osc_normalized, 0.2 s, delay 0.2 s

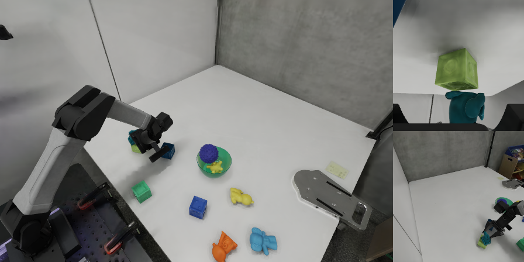R 436 230 116, -1 70 -72, -100 -4 -2, 42. Camera 168 -418 741, 52 50 -69, 70 -71 1

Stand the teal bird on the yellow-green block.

[0.003, 0.000, -0.034, 0.000, 0.000, 0.000, 0.02]
